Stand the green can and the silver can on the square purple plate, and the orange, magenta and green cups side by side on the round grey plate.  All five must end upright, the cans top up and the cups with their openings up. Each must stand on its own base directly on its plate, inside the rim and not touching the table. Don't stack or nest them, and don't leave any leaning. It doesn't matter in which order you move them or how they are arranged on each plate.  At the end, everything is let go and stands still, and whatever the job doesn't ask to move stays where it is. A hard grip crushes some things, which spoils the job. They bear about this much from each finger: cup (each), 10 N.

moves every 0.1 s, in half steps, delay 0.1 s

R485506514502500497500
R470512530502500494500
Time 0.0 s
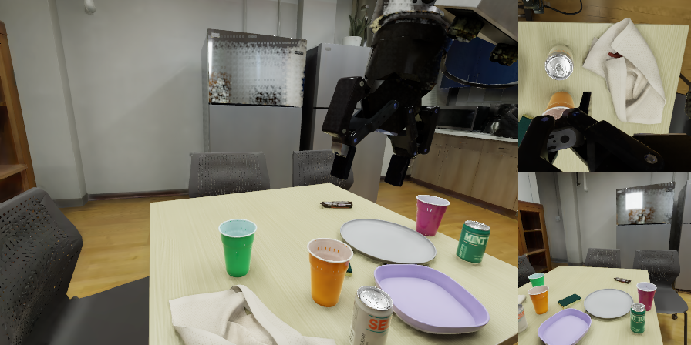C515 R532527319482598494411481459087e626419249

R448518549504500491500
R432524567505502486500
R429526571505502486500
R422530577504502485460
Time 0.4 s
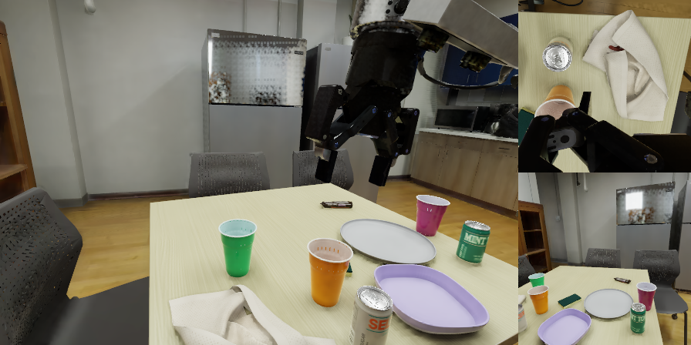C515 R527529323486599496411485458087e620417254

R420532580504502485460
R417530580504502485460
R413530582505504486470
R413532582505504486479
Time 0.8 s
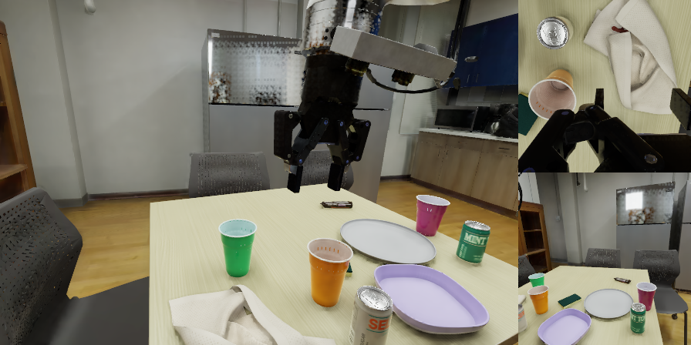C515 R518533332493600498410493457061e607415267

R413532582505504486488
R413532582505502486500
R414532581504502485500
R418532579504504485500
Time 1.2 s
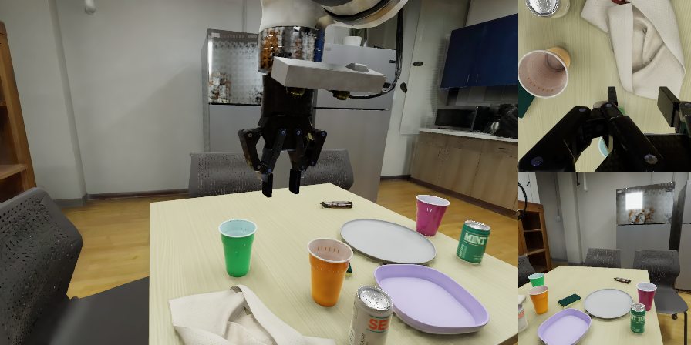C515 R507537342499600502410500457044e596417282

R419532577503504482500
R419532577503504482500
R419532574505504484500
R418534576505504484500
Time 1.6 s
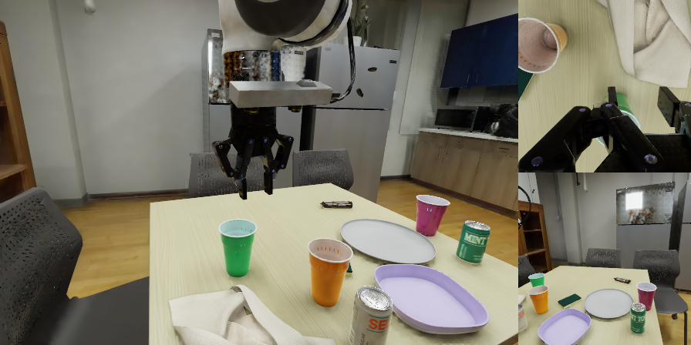C515 R497542352506600504410507458044e586423295

R419536577505504484500
R423536579506504482500
R424540581506504482500
R427544580508504483500
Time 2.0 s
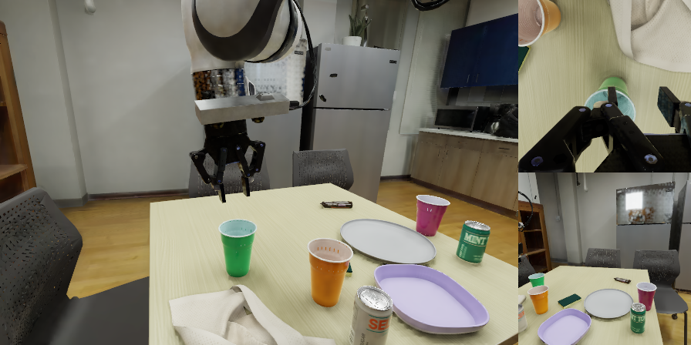C515 R488547361513599506410514458044e575432305

R432544574508502483500
R444534561505502486500
R460534550506502489500
R474532541506504489500
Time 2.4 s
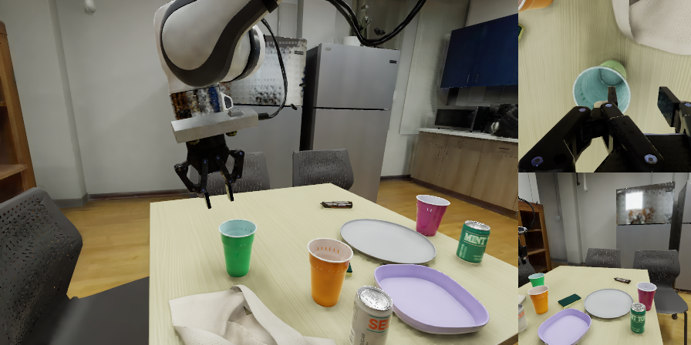C515 R479554369519598508411520458044e566443312

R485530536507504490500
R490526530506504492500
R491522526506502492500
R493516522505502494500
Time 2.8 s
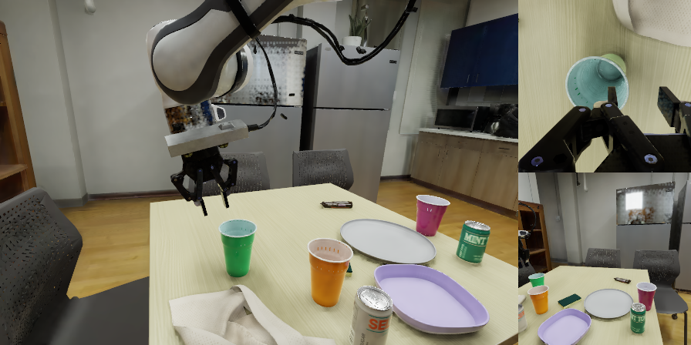C515 R477559373521597508412523459044e561449314

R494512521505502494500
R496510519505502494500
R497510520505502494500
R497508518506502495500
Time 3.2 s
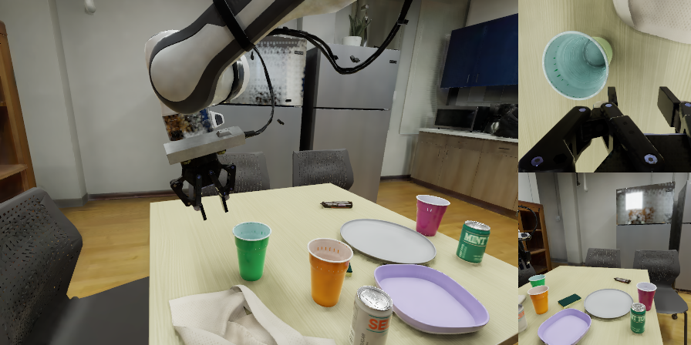C515 R476562374522597508412524459044e559452315

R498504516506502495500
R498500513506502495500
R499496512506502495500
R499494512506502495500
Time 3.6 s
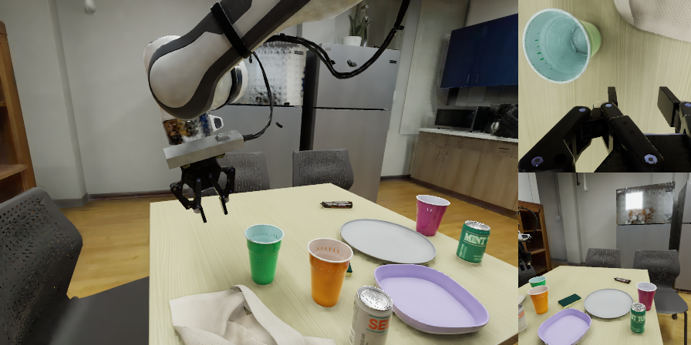C515 R476564375523597509412524460044e559454316

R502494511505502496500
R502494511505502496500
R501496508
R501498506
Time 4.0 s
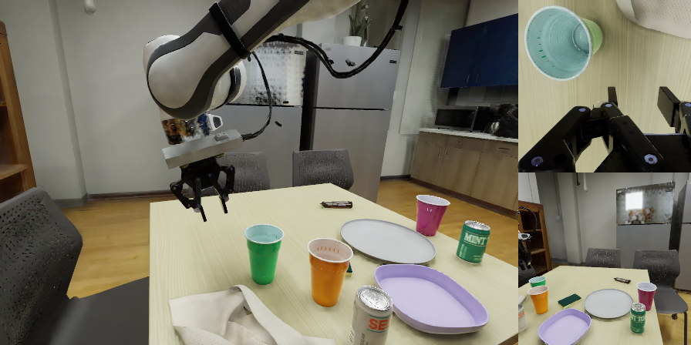C515 R476563376524597510412526460044e558454315

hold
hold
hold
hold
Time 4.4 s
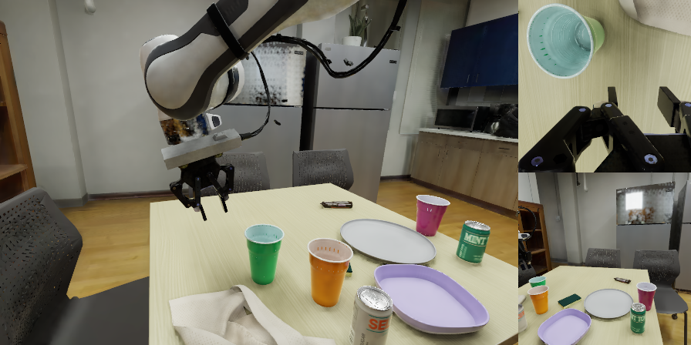C515 R476563377525596511412527461044e558454315

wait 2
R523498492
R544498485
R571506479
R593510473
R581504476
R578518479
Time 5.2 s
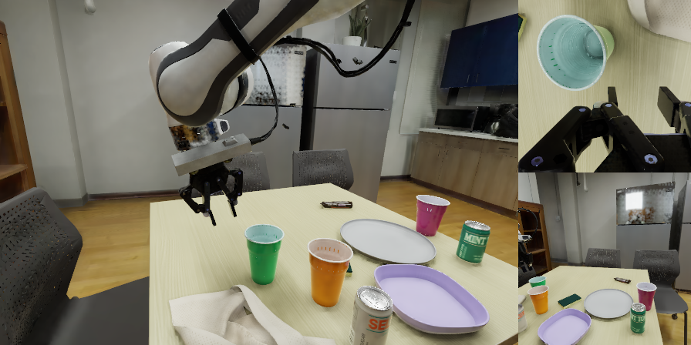C515 R484566375526596510412528461044e560451315

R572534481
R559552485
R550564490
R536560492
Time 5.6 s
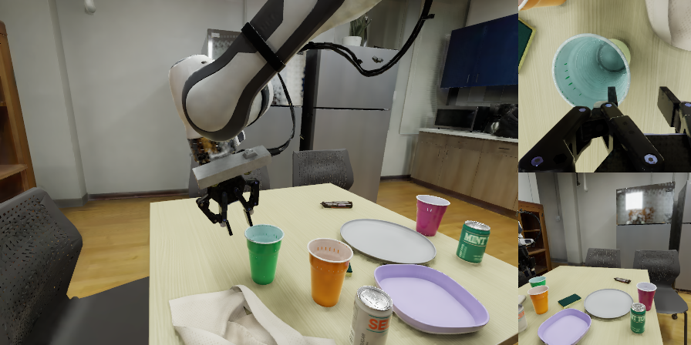C515 R491572374527596510412529461044e563448315

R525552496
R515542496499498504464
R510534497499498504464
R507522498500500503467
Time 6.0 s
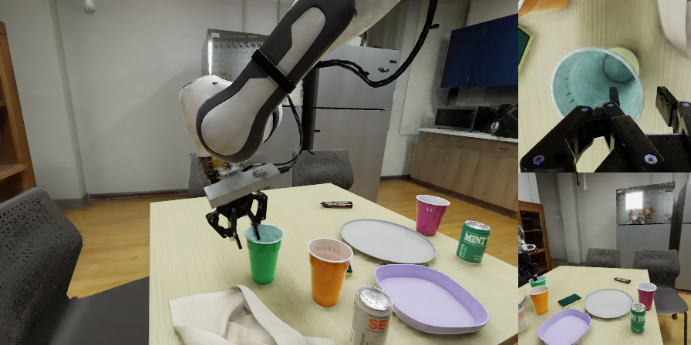C515 R495579374527596511413529461036e563449316

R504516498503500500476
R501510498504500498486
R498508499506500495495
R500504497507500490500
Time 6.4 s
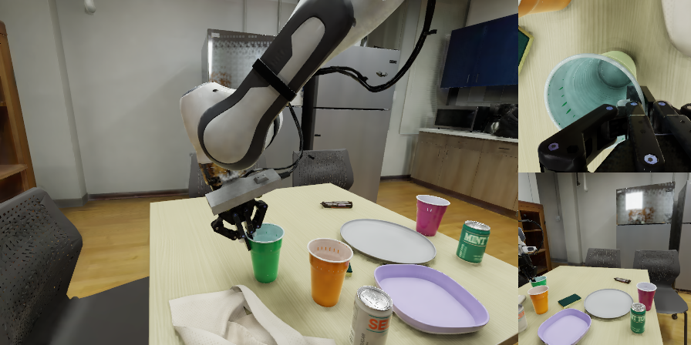C515 R496581374529595511413531461008e562451316

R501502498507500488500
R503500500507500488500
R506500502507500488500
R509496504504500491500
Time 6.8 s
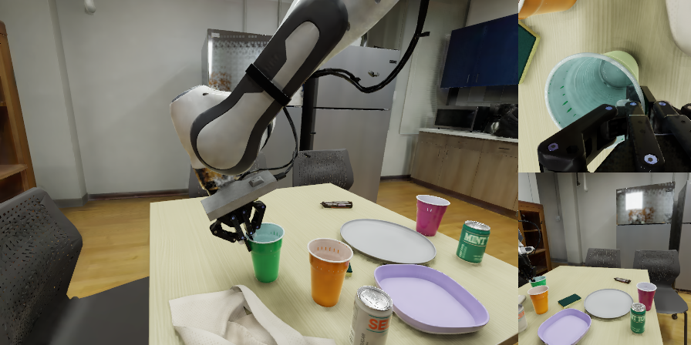C515 R497581374534593515415537462008e560452315

R512492507503500492500
R514482508
R515474506
R515458504498500506500
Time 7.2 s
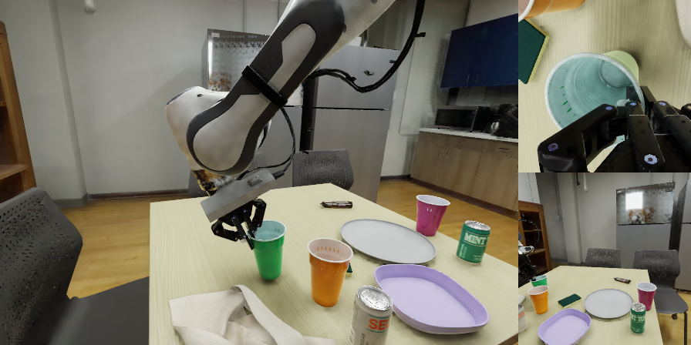C515 R498580376537591516416541463008e559452315

R516442502494498515500
R517428498489498522500
R520424490484498528500
R517444480484498525500
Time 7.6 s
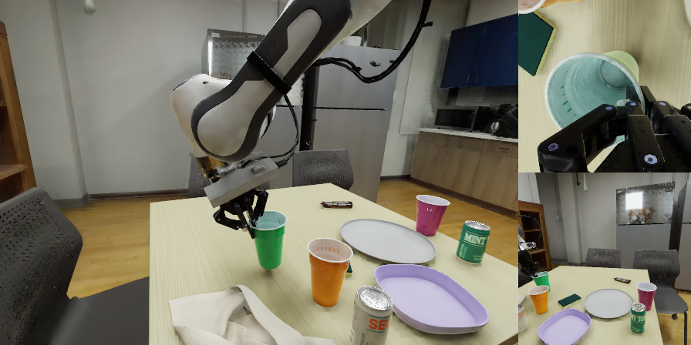C515 R498574379534593516415537464008e562449314

R516464475488496519500
R512484471490496513500
R505496466493496510500
R503500470491496508500
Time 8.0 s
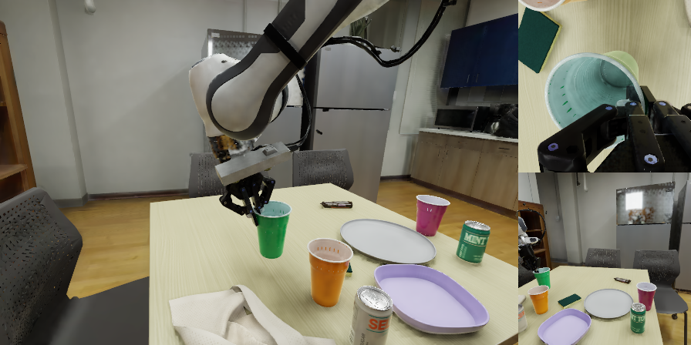C515 R500569380528595514413532463008e567444314

R502498474491498508500
R506494479492498507500
R508494489496498505500
R508496493
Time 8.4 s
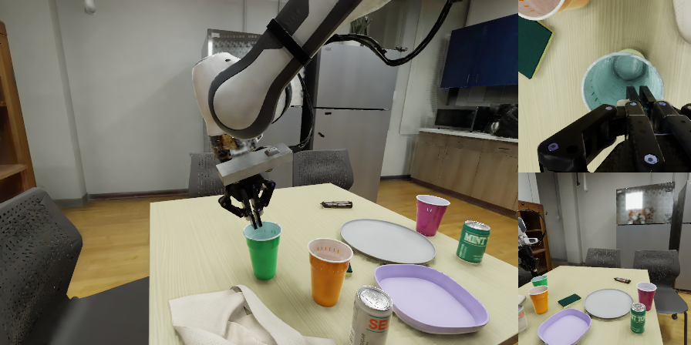C515 R500569377525596511412528461008e568442313

R504500495
R500502497
R496504499
R496504502
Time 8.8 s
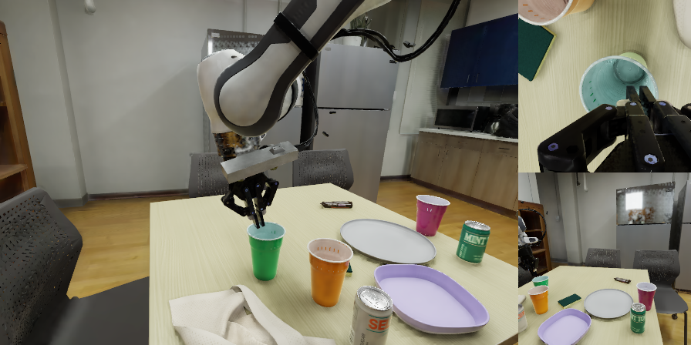C515 R501568376524596511412527460008e569441313

R498504503
R498504503
R498504503
R498504503
R498504503
R498504503
R498504503
R498504503
R498502503
R496502505
R496500505
R496500505
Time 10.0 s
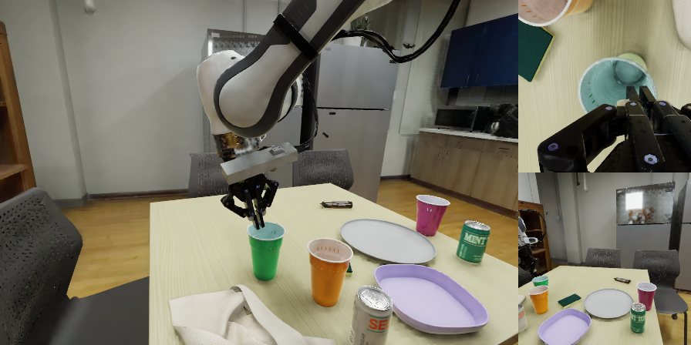C515 R501569376524596511412527460008e569441313

R498500503
hold
hold
hold
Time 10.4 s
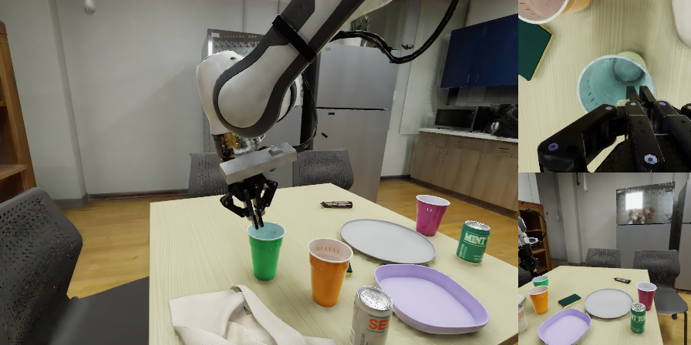C515 R500569376524596511412526460008e569441313

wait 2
R491482498
R481464496
R463436492500502497536
R454412485500502497536
R464434485497502498533
R478462486497502498524
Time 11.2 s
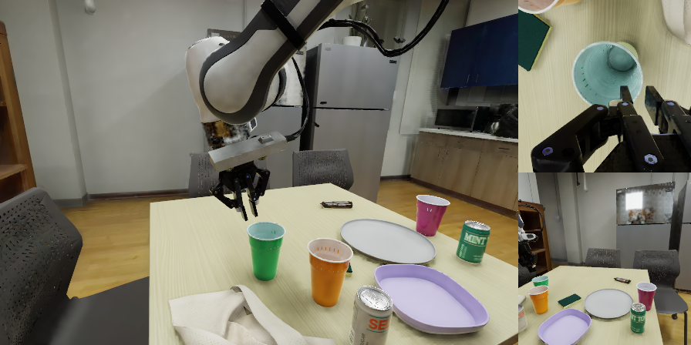C515 R494562377524596512412527461024e568441312

R497492490497502498515
R506510492497502498507
R506518495
R505520496
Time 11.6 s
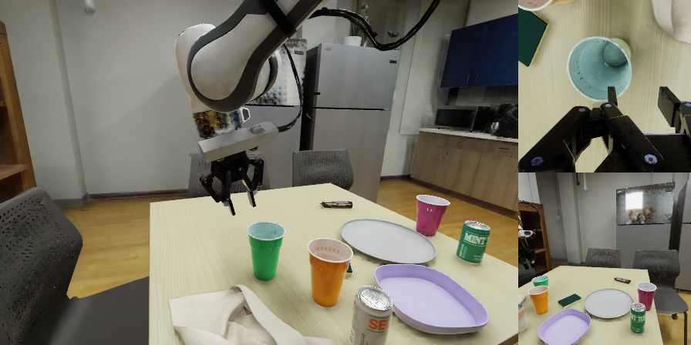C515 R492559376524596512412527460044e567441311

R504518498
R502512501
R500506503
hold
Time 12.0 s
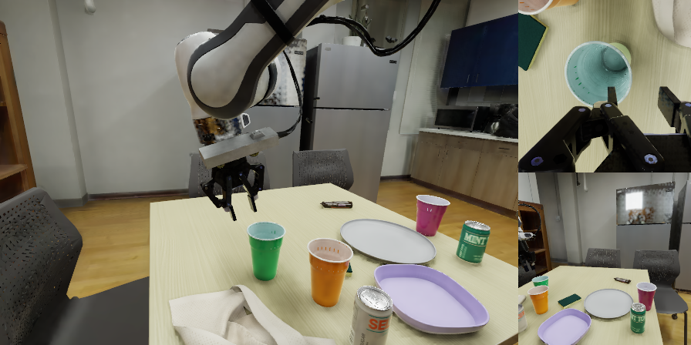C515 R492562375525596511413528460044e566442312

hold
hold
hold
hold
hold
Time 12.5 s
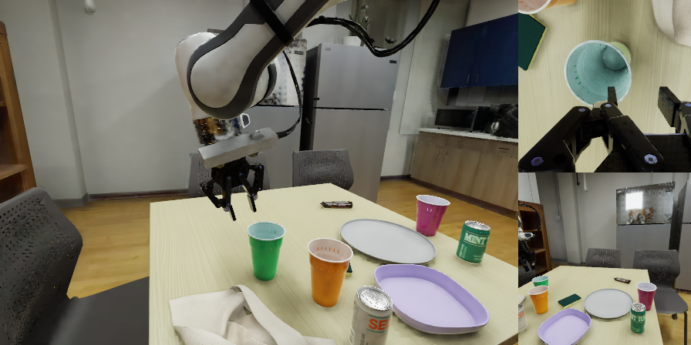C515 R492562375525596511412527461044e566443312

R506520502
R509540504
R515560506
R518576509
R521576508
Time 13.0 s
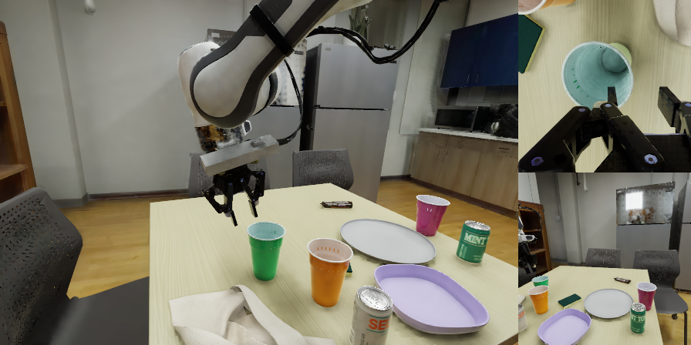C515 R493568376525596510412527461044e565445314

R521570506
R518554506
R516542505
R514530505503496500463
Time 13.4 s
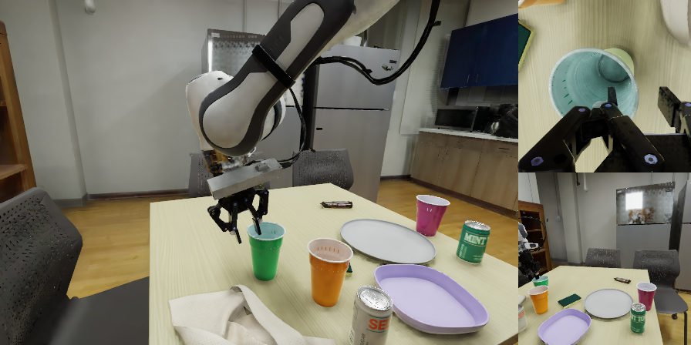C515 R495577377525596509411526462044e563449316

R512520504503496500463
R510514503504496498467
R509508502506496495476
R507506500507496490486
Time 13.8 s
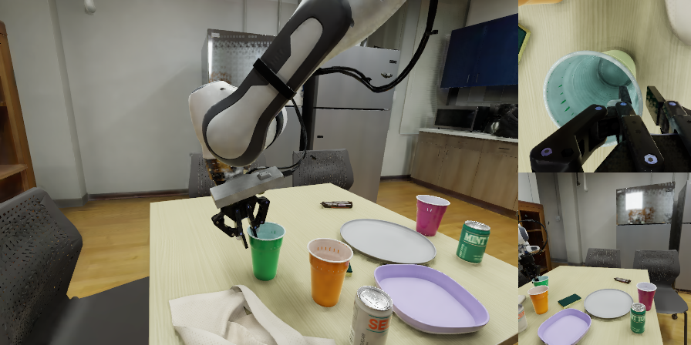C515 R496581378525596509412527462018e563451317

R507504500508496489495
R507500500509496484500
R508498503510498480500
R511494506510498480500
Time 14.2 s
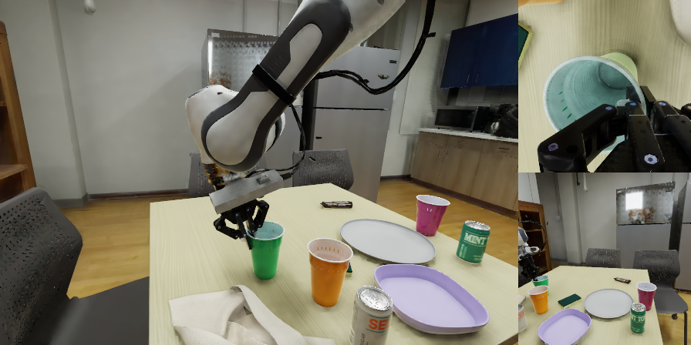C515 R497582377528595511413530462008e562451317

R511492508510498480500
R514490511509498484500
R516486512508498486500
R519476512507498490500
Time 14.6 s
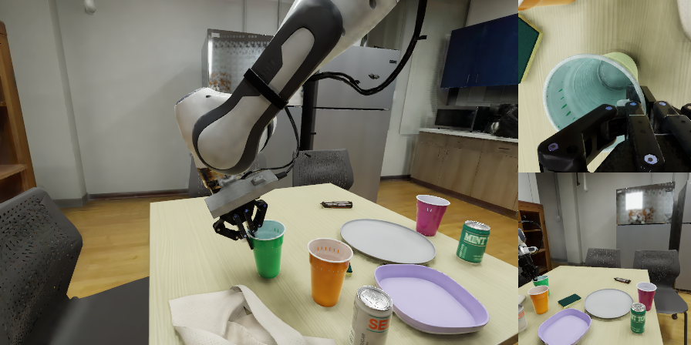C515 R498582378534593514415537463008e559453316

R522466511506498492500
R520448510502496501500
R522432507497496508500
R523420502494496515500
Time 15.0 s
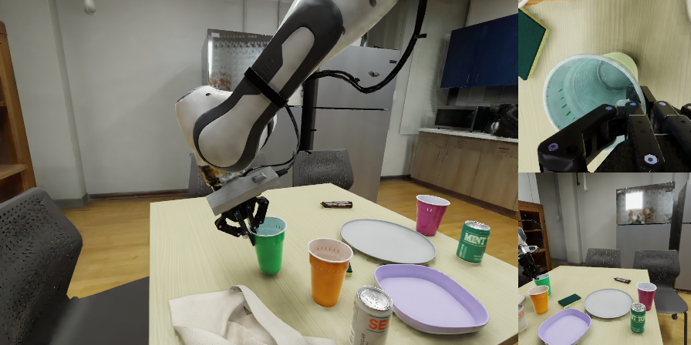C515 R499580380534593515415537464008e560452315

R525416494489496522500
R522438484488496519500
R521458478490494513500
R518478473494494505500
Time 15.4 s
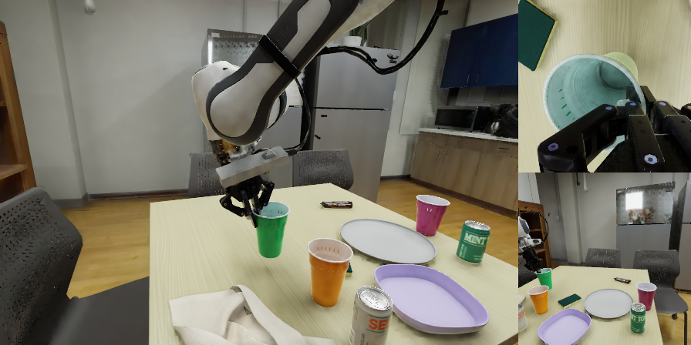C515 R500570383527595512412530464008e565446315

R510490470495494504500
R506494472495494504500
R507494478496494502500
R508490483
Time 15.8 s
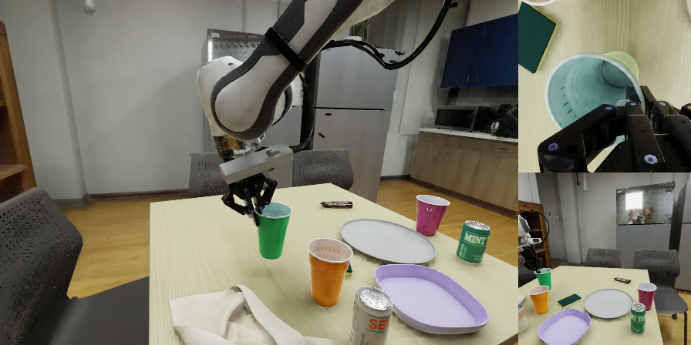C515 R501570381526596511412528462008e567444314

R509488492
R505492496
R503496500
hold
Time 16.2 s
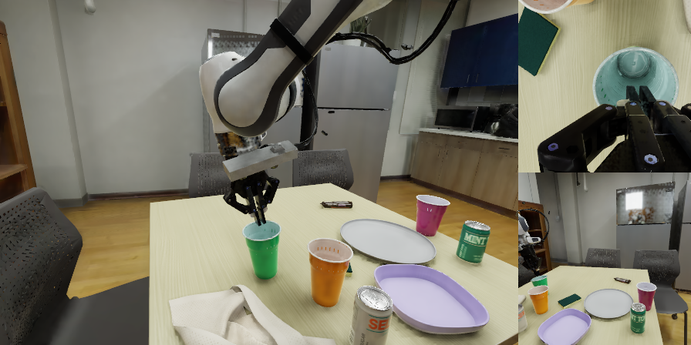C515 R502568380525596511412527460008e568442313

R497504500
R496506502
R496504502
R496504502
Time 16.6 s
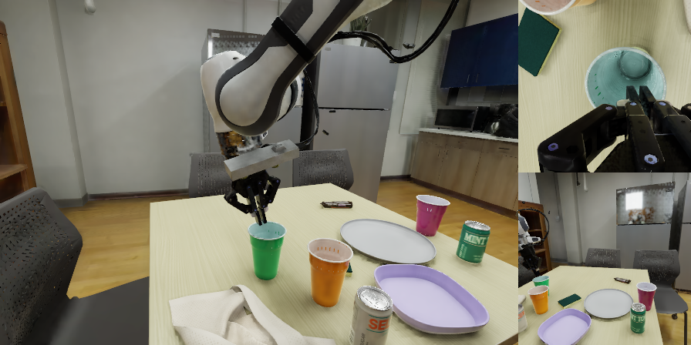C515 R502568379525596511412527460008e569442313

R496504502
R496504502
R496504502
R498504503
R498504503
R496504502
R498502503
R496502505
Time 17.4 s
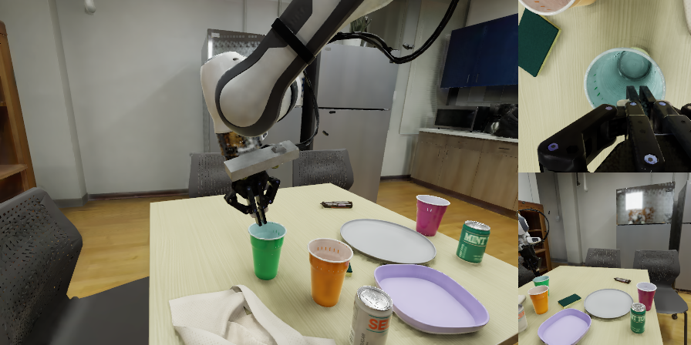C515 R502568379525596511412527460008e569442313

R496500505
R498500503
hold
hold
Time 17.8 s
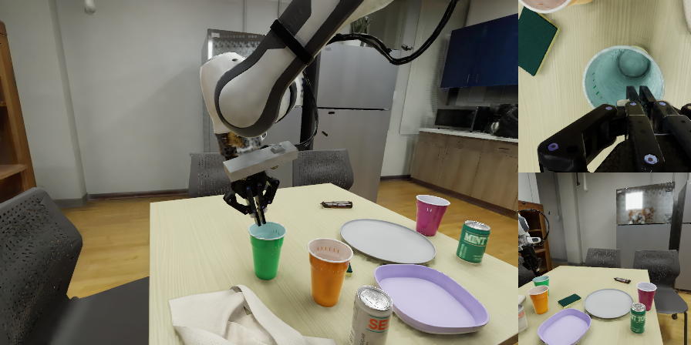C515 R501569380525596511412527460008e568442314

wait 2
R491482496
R480464490
R460436480500502500536
R447412467498502499536
R458432469500502497533
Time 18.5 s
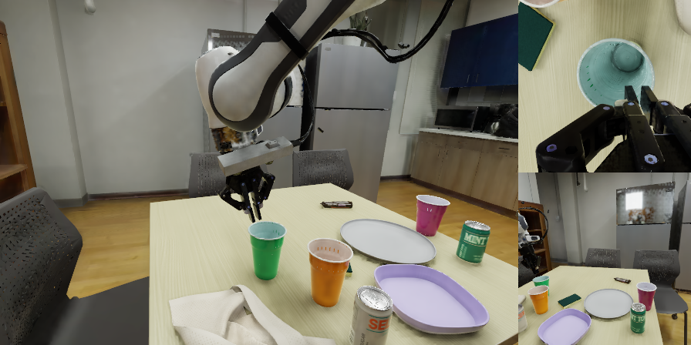C515 R496564379523597511412526460020e568442313

R476460475500502497524
R496490485501502496515
R508510489498502496507
R510516493
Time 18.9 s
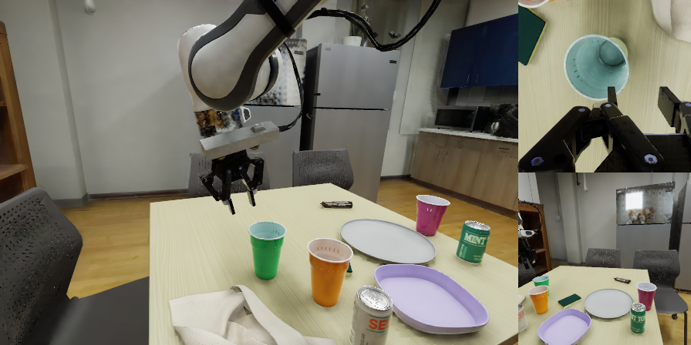C515 R491559377523597511412525460045e567442311

R508518493
R506518495
R505510496
R504504498
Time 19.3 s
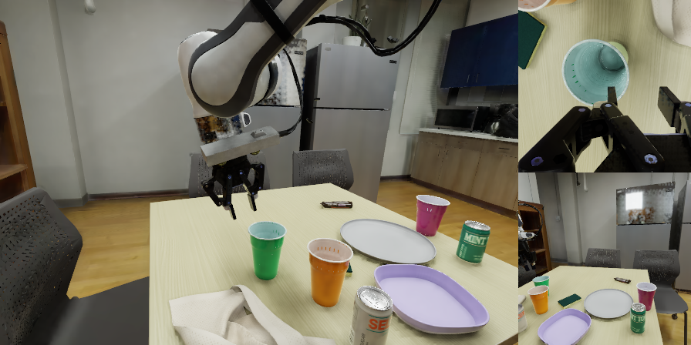C515 R492562376524597510412526459044e566442312

R501500498
hold
hold
R506518502
R511536506
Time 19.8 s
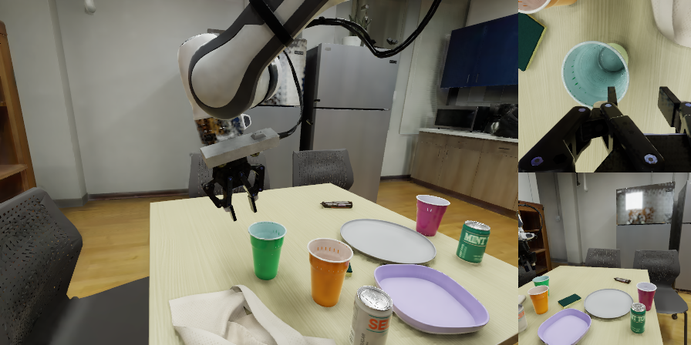C515 R492562376524597510412526460044e566443312

R517558508
R520574510
R523576510
R523572510
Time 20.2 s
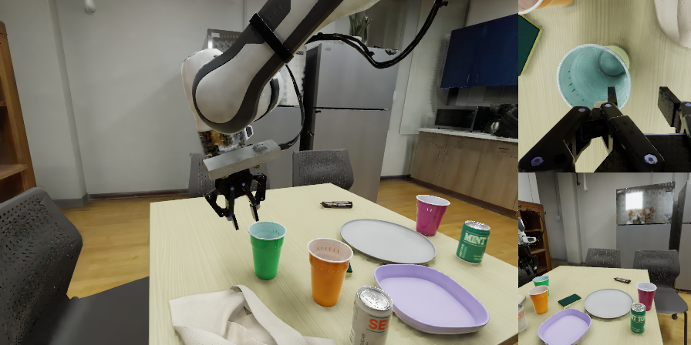C515 R494571376524597509412526461044e564446314

R520558510
R518546509
R516532509506498499463
R514524508506498499463
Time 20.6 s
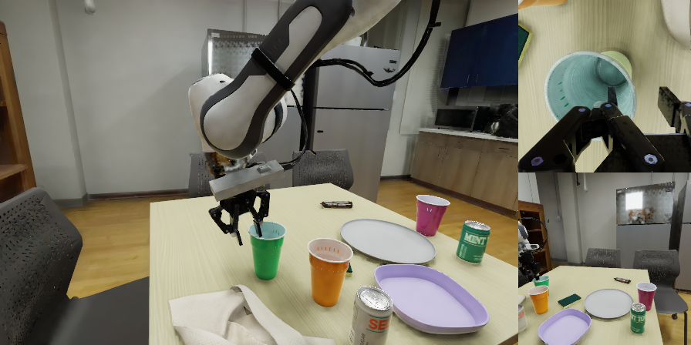C515 R496579377524597508411525461043e563449316

R512516507508496496467
R511510506508496493476
R509508504510496490486
R506506505510496487495
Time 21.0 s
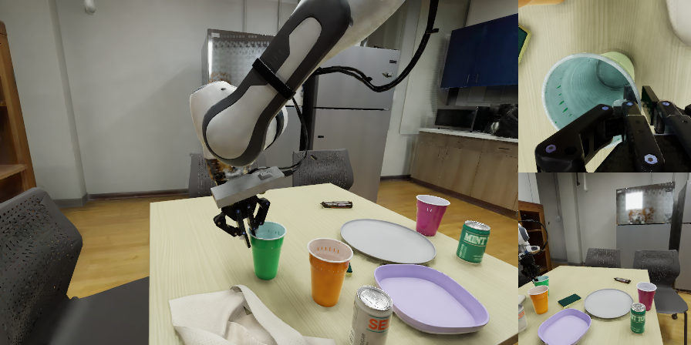C515 R497581377525596509412527461010e562450316

R508502506512496484500
R511500508512498481500
R513498512512498481500
R516496515510498480500
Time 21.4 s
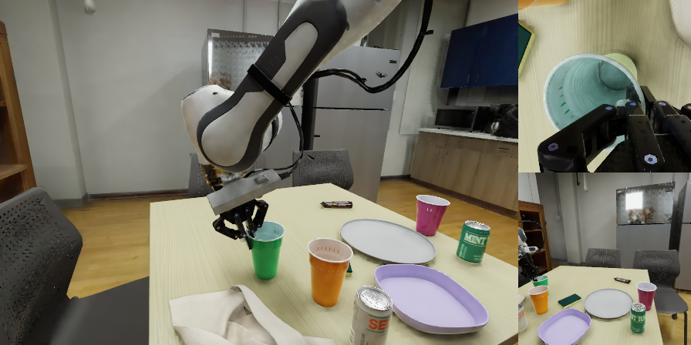C515 R497582377530595512413532462008e560451315

R518492516509498484500
R520488517508498486500
R521478518507498490500
R524468518506498492500
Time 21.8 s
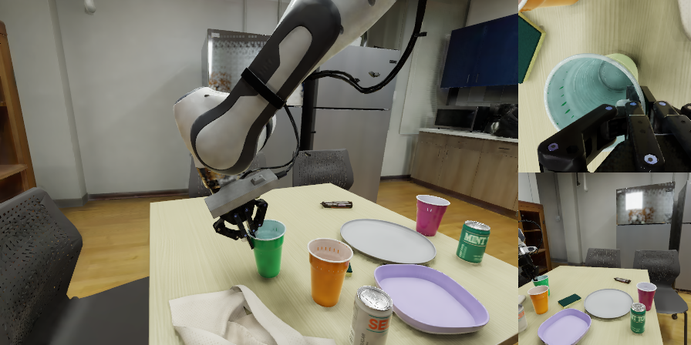C515 R498581377535593514415537463008e559452314

R524452515502498501500
R526436512497496508500
R527424508494496515500
R528420499489496522500
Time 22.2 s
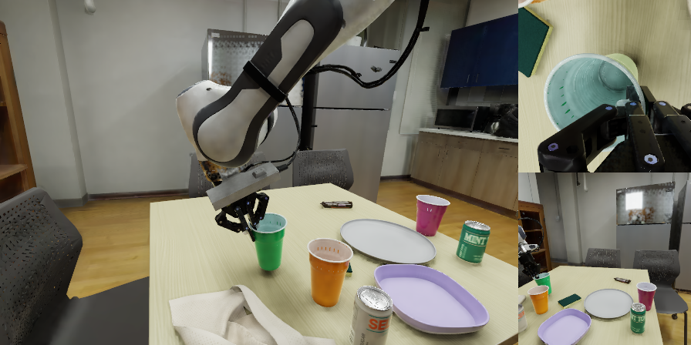C515 R499577381534593515414537464008e560451314

R524440491488496519500
R522460484490494513500
R518480479494494508500
R512494477496494505500
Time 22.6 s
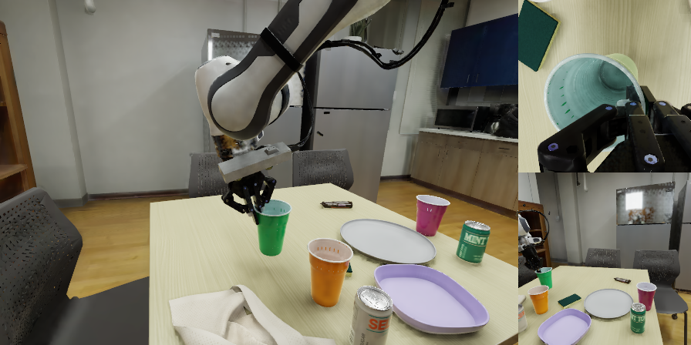C515 R500569383527596512412529463008e566445314

R511498478496494502500
R510496483496496502500
R510492490
R508490496
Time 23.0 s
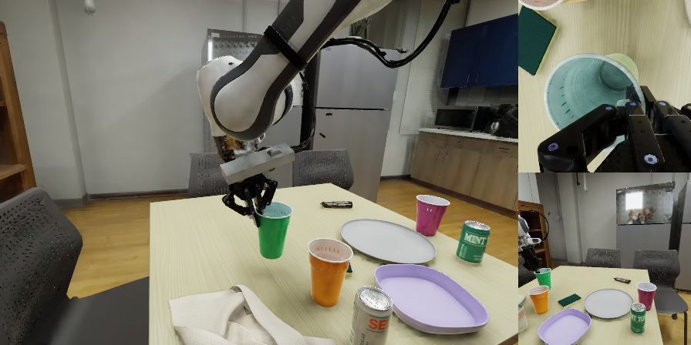C515 R501569380526596511412528461008e567443313

R506492499
R503496500
hold
R497504498
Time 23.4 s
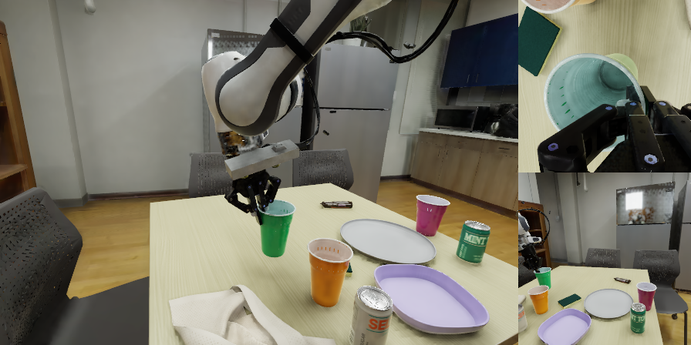C515 R502568380525596511412527461008e568442313

R497504500
R496504502
R498502503
R498502503
R498502503
R498502503
R498502503
R498502503
R498502503
R498502503
R498502503
R498502503
R498502503
R515496514
R532490524
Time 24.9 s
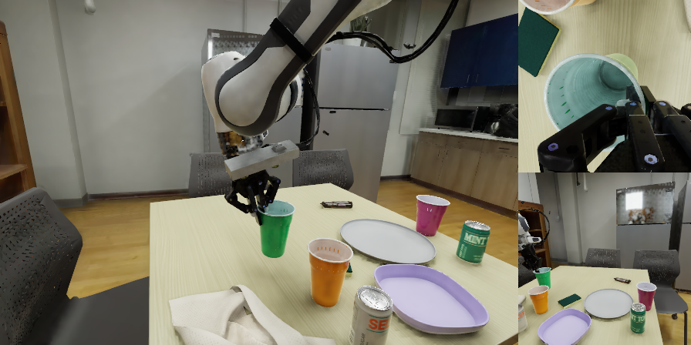C515 R502568380525596510412527461008e568442313

R558488539
R575486549
R579484547
R586484542
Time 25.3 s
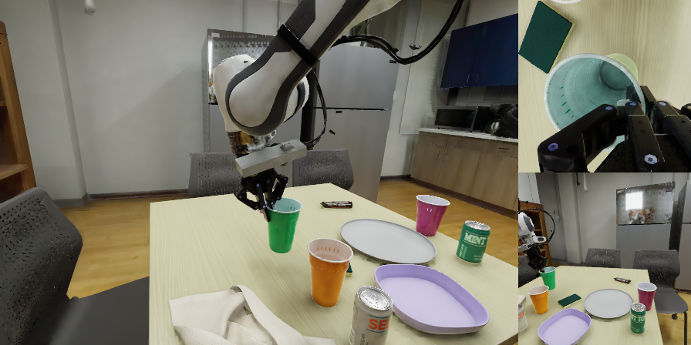C515 R508568386525596510412527462008e570442315

R590484537497496500500
R592484534
R595484537
R595484537
